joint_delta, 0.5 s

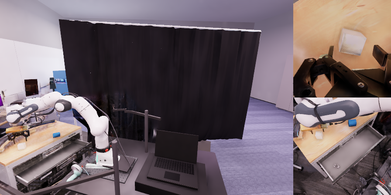R joints 20 37 -3 -79 2 116 51, 688 229 66, 0 0 -100, 56 83 0, 72. Camera -738 932 755, 31 -92 -24, -95 -32 0

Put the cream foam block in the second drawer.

R501495498493501500506499
